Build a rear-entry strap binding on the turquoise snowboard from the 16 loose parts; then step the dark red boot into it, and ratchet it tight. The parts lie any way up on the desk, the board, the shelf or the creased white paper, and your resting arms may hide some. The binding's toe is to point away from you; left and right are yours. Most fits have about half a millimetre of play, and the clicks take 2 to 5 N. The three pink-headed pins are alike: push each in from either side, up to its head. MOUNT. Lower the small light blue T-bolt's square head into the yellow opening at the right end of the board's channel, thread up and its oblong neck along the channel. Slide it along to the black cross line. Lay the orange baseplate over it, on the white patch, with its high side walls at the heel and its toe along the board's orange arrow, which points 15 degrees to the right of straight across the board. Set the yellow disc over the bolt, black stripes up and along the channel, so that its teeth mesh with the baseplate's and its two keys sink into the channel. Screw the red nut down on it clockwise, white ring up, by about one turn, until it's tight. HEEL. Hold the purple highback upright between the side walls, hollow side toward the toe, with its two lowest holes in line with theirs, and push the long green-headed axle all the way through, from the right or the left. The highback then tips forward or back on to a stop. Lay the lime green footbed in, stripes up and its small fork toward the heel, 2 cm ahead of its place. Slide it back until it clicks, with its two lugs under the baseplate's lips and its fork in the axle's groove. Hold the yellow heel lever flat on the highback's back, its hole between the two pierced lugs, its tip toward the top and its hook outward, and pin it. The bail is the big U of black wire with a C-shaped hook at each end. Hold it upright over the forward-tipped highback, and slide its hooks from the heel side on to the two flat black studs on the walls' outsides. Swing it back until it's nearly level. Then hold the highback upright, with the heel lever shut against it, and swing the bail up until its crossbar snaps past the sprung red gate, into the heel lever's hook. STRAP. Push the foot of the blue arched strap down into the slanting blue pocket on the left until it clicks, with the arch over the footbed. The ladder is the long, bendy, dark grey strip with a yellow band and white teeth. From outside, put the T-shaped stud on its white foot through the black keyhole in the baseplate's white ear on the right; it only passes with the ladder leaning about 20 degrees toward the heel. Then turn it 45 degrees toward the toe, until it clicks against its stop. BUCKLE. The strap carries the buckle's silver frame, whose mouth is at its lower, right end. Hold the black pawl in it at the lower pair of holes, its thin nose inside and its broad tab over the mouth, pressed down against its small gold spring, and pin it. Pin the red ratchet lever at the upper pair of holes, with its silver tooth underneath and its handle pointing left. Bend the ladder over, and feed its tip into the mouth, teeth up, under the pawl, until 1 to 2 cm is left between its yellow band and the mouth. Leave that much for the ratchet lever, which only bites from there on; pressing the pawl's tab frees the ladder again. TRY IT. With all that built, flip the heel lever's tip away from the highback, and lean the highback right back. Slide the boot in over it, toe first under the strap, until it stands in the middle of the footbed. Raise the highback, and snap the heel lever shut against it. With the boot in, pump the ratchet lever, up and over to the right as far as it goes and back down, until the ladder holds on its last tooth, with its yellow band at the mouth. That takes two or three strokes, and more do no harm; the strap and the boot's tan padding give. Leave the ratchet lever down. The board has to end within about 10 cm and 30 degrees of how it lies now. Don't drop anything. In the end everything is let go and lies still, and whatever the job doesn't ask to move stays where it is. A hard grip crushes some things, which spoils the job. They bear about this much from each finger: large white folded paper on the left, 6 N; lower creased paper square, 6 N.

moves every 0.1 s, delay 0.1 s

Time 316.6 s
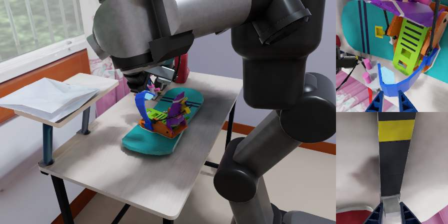C529 R498642581507580559405486530017e548550534 L482596463526575560473566430015e482522360

R500481502
R498480502
R497487501
R497494501
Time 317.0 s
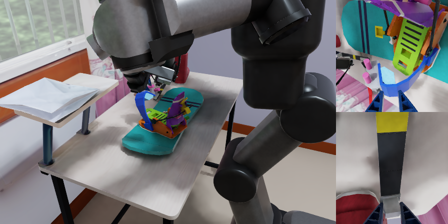C529 R499636581508581559405487530017e550548538 L482596463526575560473566430015e482522360

R498498500
R498498501
R498498501
R498498501
R499498500
hold
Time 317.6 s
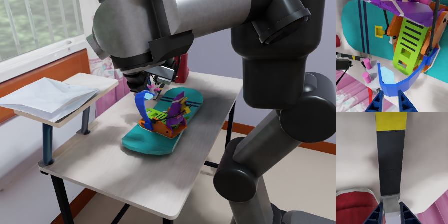C529 R498635581507581559405487530017e550547538 L482596463526575560473566430015e482522360

hold
hold
hold
R505495494497500504490
R510491487493499509490
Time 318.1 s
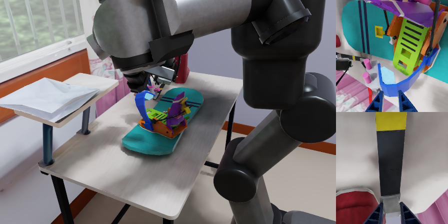C529 R498634581506581558406485530017e552546540 L482596463526575560473566430015e482522360

R520486476488498515490
R517489480490498511490
R522486475488497513490
R521485458480497522490
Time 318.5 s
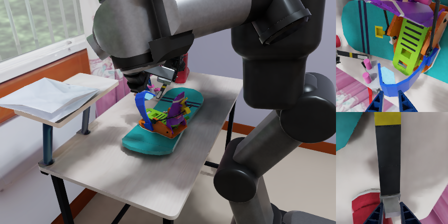C529 R503629572488588546409472531017e569540552 L482596463526575560473566430015e482522360

R525488449476497524490
R516501443475497523490
R508511439474496522490
R505516436472496520490
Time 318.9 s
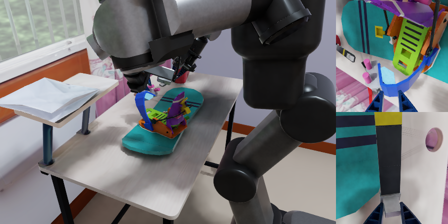C529 R506625550452587514423451541017e593533558 L482596463526575560473566430015e482522360

R504517436472496519490
R502518437471496518490
R503519437470496517490
R500519443472496514490
